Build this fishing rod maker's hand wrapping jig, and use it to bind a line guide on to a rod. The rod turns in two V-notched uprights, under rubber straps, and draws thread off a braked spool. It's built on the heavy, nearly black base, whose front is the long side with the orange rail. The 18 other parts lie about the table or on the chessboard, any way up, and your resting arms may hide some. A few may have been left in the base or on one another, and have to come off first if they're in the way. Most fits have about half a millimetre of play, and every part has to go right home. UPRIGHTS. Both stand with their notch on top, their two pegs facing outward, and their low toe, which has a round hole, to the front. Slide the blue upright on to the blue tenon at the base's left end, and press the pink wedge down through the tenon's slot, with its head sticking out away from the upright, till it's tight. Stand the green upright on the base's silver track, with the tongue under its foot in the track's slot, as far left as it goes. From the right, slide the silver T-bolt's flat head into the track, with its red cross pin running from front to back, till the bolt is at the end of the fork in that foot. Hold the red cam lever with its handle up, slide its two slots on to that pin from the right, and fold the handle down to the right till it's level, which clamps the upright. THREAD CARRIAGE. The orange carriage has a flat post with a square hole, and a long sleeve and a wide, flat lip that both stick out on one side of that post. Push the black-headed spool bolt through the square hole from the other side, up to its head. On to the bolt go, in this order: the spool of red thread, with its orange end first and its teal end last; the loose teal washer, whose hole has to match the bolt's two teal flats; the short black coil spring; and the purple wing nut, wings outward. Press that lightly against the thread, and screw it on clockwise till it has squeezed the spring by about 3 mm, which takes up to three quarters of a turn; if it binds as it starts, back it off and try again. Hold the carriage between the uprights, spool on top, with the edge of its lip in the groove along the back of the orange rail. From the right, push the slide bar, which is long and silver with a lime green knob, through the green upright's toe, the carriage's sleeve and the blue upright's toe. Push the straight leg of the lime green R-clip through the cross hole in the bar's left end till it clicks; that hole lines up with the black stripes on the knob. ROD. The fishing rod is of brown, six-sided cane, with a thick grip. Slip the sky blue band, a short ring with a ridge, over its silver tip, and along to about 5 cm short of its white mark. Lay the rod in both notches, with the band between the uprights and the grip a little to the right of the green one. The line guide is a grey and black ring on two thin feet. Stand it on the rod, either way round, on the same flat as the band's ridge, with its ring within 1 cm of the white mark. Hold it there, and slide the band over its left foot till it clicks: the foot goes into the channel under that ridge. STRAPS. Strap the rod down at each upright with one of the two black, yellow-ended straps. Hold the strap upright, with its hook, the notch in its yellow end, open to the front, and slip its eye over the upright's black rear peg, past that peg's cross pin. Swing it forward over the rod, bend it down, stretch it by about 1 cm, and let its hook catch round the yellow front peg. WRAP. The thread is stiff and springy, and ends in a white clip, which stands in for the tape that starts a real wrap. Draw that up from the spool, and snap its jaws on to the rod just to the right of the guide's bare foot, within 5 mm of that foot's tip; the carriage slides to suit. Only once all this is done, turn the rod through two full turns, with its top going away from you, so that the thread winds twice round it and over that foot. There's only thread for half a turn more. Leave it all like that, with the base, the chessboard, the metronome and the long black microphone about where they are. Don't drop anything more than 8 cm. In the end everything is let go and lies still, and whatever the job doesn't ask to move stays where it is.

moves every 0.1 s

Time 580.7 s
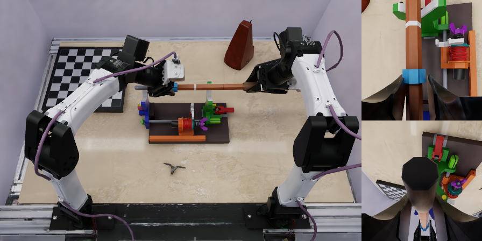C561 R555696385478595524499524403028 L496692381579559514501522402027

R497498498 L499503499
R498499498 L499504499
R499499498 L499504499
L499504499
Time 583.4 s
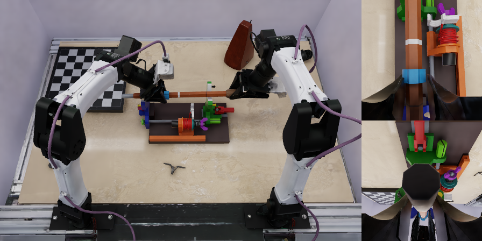C561 R542703382474596503498502400028 L489703381580560497498497400027

R505509507499501494490 L490499506
R506507507499501493490 L491497506
R507505507500500493490 L492496505
R508504506501500493490 L493495504
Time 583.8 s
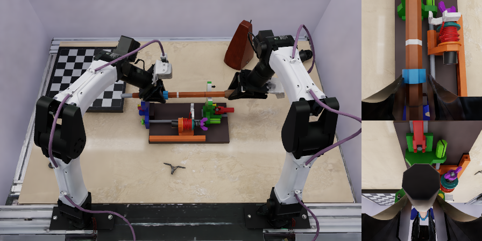C561 R541704382473596501498500400028 L488703382581559496498496400027

R509504506501500493490 L494495504
R509504506501500493490 L494495504
R509504506501500493490 L494495504
R510504505501501493490 L496495503
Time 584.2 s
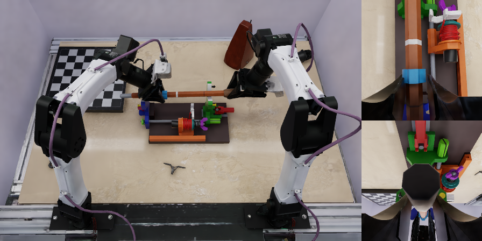C561 R540703383474597501499501400028 L487703382580559496498496400027

R510505502501501494490 L498495501
R510505501500501494490 L500495501
R510505501500501495490 L500496501
R509505501500501495490 L500496501
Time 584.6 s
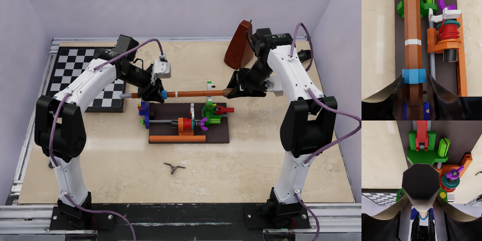C561 R540703383474597501499501400028 L487703382580559496498496400027

R509505501500501495490 L500496501
R509505501500501495490 L500496501
R508504501500501496490 L499497502
R507504500500501496490 L499497502
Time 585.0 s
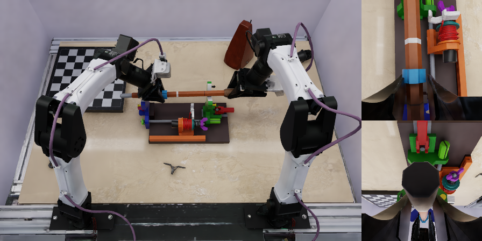C561 R541704383476597502499501400028 L487703382581559495497496400027

R505503500 L499498502
R505503500 L499498501
R504503500 L499499501
R504503500
R504502500
R504502500
R503502500
R503502500
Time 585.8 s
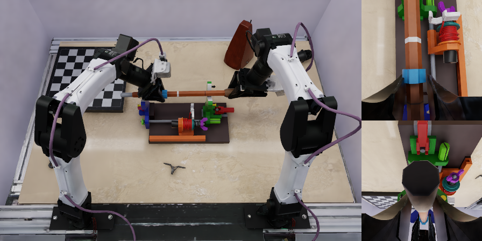C561 R541704383477597502499501400028 L487703382581558496497496400027

R503502500
R502502500
R502502500
R502502500
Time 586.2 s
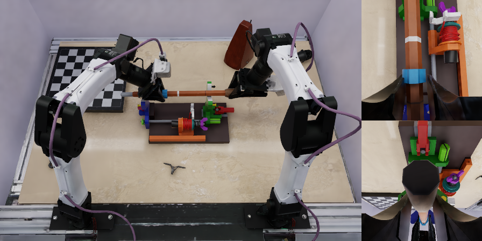C561 R542704383478598502498501400028 L487702382581558496497497400027

R501502499
R501501499
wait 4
R502503500499500500490 L498502500
R504505501498500501490 L498503500
R504506501 L498504501
R505509501497500501490 L498506501499498500490
R506511501496500501490 L498509501
R506512501496500502490 L498509502
R506510501497500502490 L498508501
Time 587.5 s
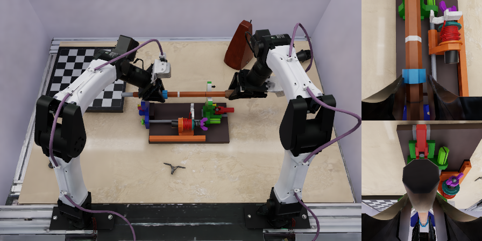C561 R542706383478598500498500400028 L487703382581558496498496400027

R506507501498500502490 L498505501
R506505501 L498505501
R506505500497500502490 L498505501
R506505500497500502490 L498505500
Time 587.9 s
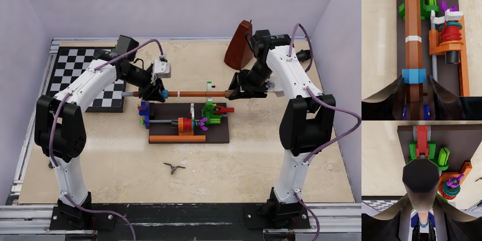C561 R542707384478598500498499400028 L488704383581558497498497400027

R505505500497500502490 L498505500
R505503500 L498504500
R505501500 L497503500
R505502500 L497503500
R505501500 L497503500
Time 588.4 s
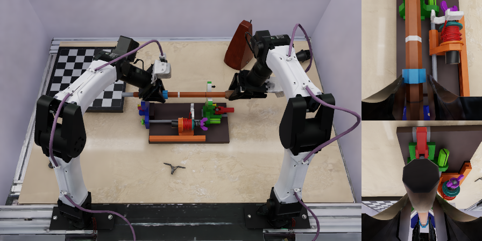C561 R542707384478598499498499400028 L488704383581558497498496400027

R505501500 L497503500
R505501500 L498503500
R505501500 L498503500
R505501500 L498503500
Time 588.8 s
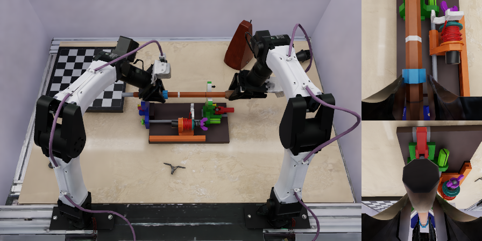C561 R542707384478598499498499400028 L488704383582558497498497400027

R505501500 L498503500
R505501500 L498502500
R505501500 L498503500
R504502500498500499490 L499503500497498501490
R504502499498500497490 L501503499495498502490
R504502499498500497490 L500503500500499501490
R504502500498500497490 L499503501504501500490
R504502500498500497490 L498503502501502502490
